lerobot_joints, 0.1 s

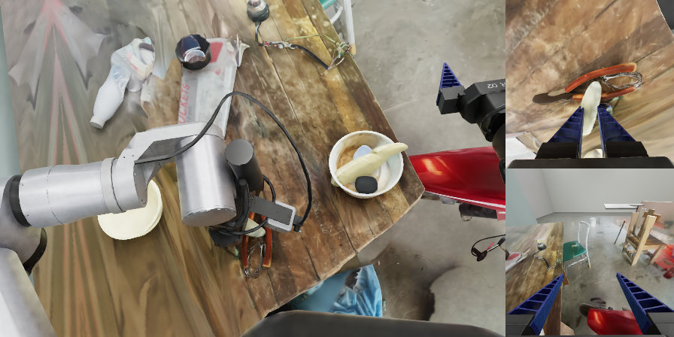R joints -25 -15 -9 -128 -16 71 -87, 542 -230 191, 96 12 -27, 13 -99 1, 103. L joints -81 65 -74 -119 83 82 116, 319 168 19, 0 0 -100, -98 19 0, 25. Camera 144 -2 714, 38 20 -90, 8 -98 -18
{"right_j1.pos": -24.7, "right_j2.pos": -15.4, "right_j3.pos": -9.0, "right_j4.pos": -128.5, "right_j5.pos": -16.3, "right_j6.pos": 70.6, "right_j7.pos": -86.7, "right_grip.pos": 100, "left_j1.pos": -80.8, "left_j2.pos": 64.5, "left_j3.pos": -73.6, "left_j4.pos": -118.5, "left_j5.pos": 83.4, "left_j6.pos": 81.6, "left_j7.pos": 115.9, "left_grip.pos": 25}

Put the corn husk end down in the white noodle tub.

{"right_j1.pos": -24.7, "right_j2.pos": -15.4, "right_j3.pos": -9.0, "right_j4.pos": -128.5, "right_j5.pos": -16.3, "right_j6.pos": 70.6, "right_j7.pos": -86.7, "right_grip.pos": 100, "left_j1.pos": -82.0, "left_j2.pos": 65.2, "left_j3.pos": -72.6, "left_j4.pos": -119.1, "left_j5.pos": 85.4, "left_j6.pos": 82.9, "left_j7.pos": 115.8, "left_grip.pos": 0}
